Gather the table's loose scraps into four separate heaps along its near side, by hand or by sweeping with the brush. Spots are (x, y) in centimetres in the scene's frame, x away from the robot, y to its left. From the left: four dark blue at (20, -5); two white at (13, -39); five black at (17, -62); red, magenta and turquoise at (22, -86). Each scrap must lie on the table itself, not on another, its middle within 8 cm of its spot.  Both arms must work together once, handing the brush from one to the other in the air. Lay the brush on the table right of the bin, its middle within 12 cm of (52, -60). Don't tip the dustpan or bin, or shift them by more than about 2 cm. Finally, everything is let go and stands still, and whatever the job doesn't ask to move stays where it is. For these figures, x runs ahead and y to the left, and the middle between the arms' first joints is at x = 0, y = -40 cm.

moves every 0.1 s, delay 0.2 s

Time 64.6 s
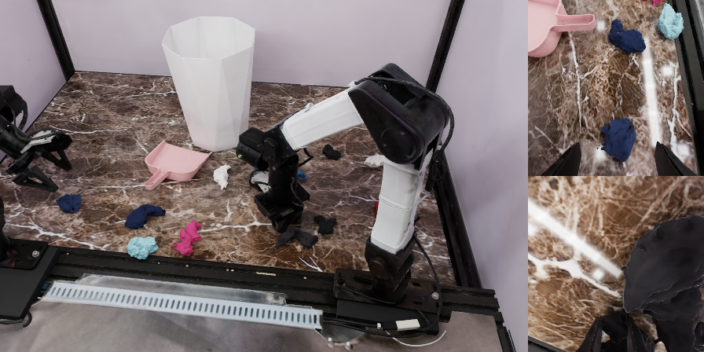C544 R508691407501600500583500555021 L387673426560579492488499401064

R498502500
R497499501
R497498501
R497498501
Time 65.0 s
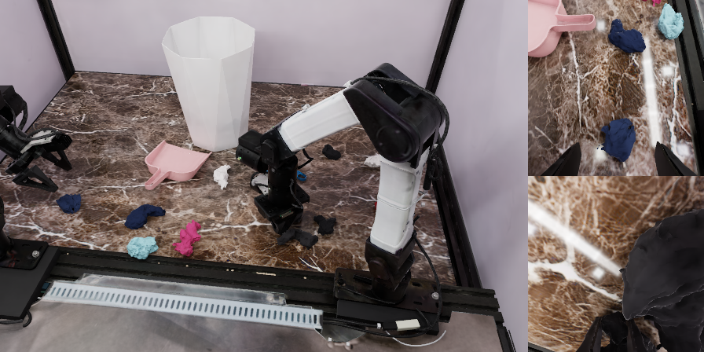C544 R509692407502600499584499554021 L387673426560579492488499401064

R497498501
R497498501
R497498501
R497498501
R498498501
R499499501
hold
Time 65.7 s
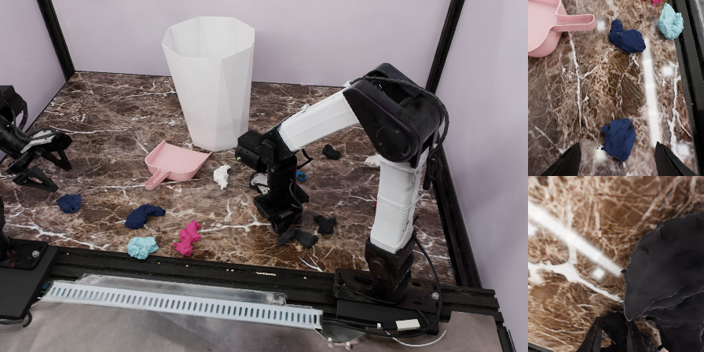C544 R508692407502600499584499554021 L387673426560579492488499401064

hold
R500499500500499500534
R500499500500499500534
R502479505501499500525
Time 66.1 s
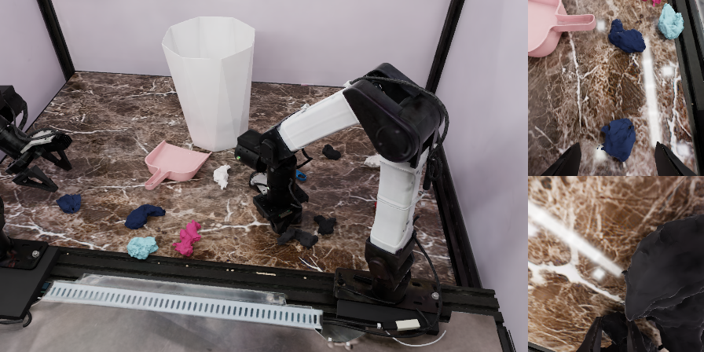C544 R508692407502600499584499554025 L387673426560579492488499401064

R505460508502498501500
R515451522503497501500
R527451532503495502500
R538467538502496500500
